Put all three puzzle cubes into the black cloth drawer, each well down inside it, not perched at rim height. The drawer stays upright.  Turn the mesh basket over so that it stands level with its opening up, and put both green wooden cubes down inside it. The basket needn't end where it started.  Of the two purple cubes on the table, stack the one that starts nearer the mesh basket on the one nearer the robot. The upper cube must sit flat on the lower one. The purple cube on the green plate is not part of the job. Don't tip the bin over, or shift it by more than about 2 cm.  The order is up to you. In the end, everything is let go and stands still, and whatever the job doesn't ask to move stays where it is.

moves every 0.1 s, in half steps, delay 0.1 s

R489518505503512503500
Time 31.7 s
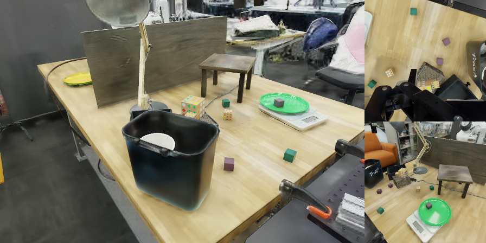C530 R537514389509599491438498422088e623426321

R478538509505524505500
R461568517511544510493
R450590522513558511493
R444604524515568513491
R442608526517572512500
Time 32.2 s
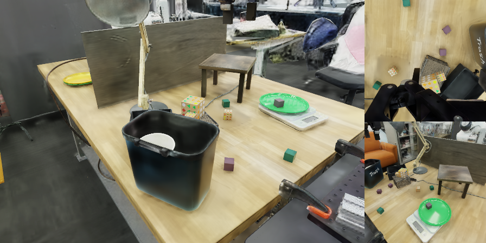C530 R531523392503600495424499435080e620425322

R442608526519574510493
R443606528518574508495
R444606532520572506491
R443606536521572503500
R443606536523572501492
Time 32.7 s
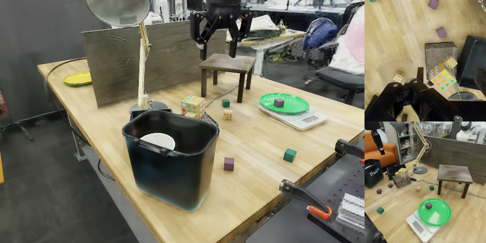C530 R521543396497600507403499475069e610425329

R440608535523572501500
R435606536523572501493
R427606538520572499500
R423606541520572499493
R419608542520574497495
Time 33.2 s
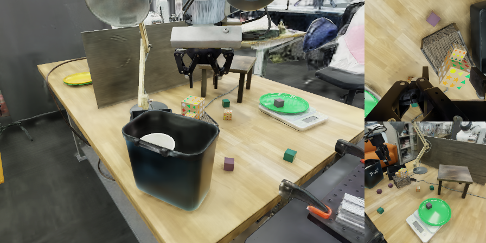C530 R513562401505597522402501519058e595429344

R436584534513556495500
R454558530511540493500
R469528526507522494500
R483506523507512496500
R492496518507506496500
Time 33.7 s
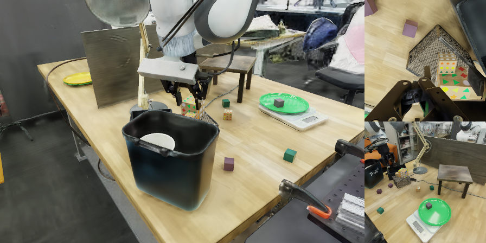C530 R504576404513596525411500546054e582438357

R497492515507504496500
R498492511505504497500
R498492511505504497500
R498494509
R497496507
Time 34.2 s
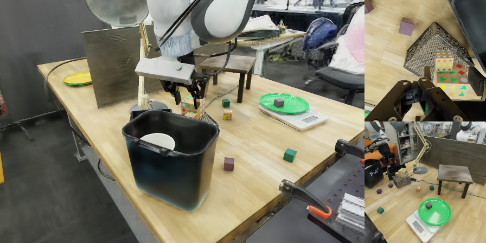C530 R504575405514595526412500548054e581438357

hold
hold
hold
hold
hold
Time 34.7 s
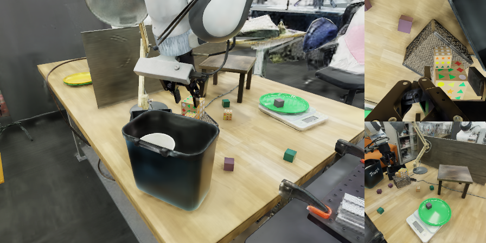C530 R504575406515595527412500548054e580438357

hold
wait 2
R505522505
R509544512
R513570520
R512590524
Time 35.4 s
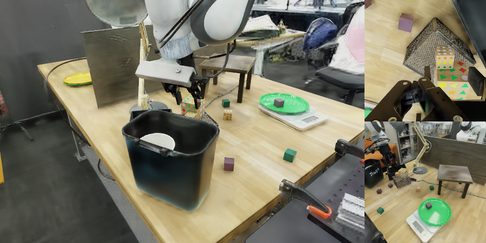C530 R505578407516595528412501548054e579439358

R505580519
R499562513
R491534504
R486514501
R485502499
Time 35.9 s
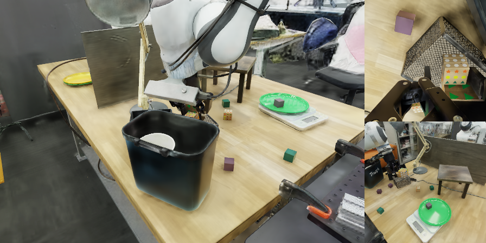C530 R508590411517595527413502549054e575445364

R487500499
R491500498499500504460
R493502497499500504460
R493502497499500504460
R495502497499500502460
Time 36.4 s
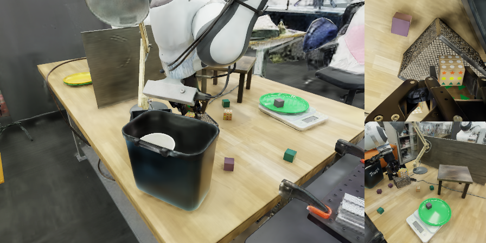C530 R507589411516595527413501548036e575445364

R499502496499500502469
R501502496498500500470
R501502498500500500471
R503502497500500500471
R503502497
R503502497
R503502497
R503502497
R503502497
R503502497
R503502497
R503502497
R503502497
R503502497
R503502497
R503502497
R503502497
R503502497
R503502497
R503502497
R503502497
R496480493500496498490
R489460490500492498490
R477446491500470498490
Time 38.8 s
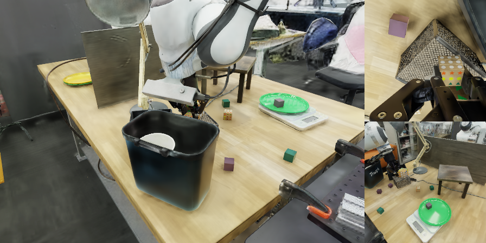C530 R506589410515595527412500548030e575444363

R466432494500450498490
R464432502500434498490
R467438508502428500490
R470448513502424500490
R473456517501424498490
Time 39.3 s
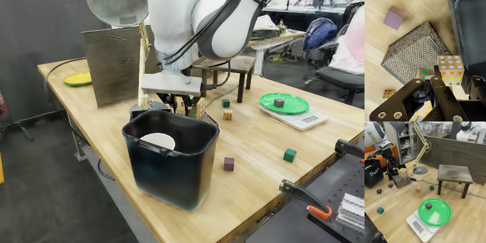C530 R499583409505595530402499520030e577442361

R474462519501422498490
R472464519503422497490
R470468520504422499490
R468472520504422499490
R466480520504422499490
